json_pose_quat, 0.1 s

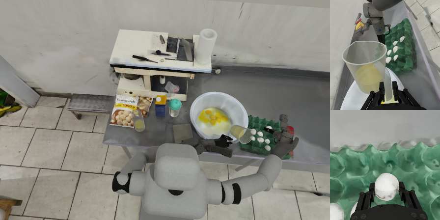R 499 -683 63, 60 -12 -79, -19 -98 0, 44. L 312 -331 241, 33 -89 -33, -74 -2 -68, 15. Camera -94 43 1288, 48 3 -88, 9 -100 1
{"right": {"position": [0.499, -0.683, 0.063], "rotation": [0.032, 0.942, -0.090, 0.320], "gripper": 0.044}, "left": {"position": [0.312, -0.331, 0.241], "rotation": [0.120, 0.435, -0.690, 0.566], "gripper": 0.015}}

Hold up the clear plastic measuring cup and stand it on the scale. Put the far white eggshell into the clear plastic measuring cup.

{"right": {"position": [0.500, -0.683, 0.085], "rotation": [0.033, 0.942, -0.089, 0.323], "gripper": 0.042}, "left": {"gripper": 0.000}}
